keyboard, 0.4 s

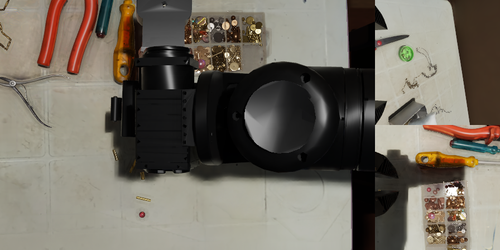R 25 676 12, 0 100 1, 100 0 -1, 18. L -341 572 161, 21 58 79, 96 2 -27, 94. Camera 727, 9 100 -1, 100 -9 0

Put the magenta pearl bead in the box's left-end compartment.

R> a16 f1 s98 e4
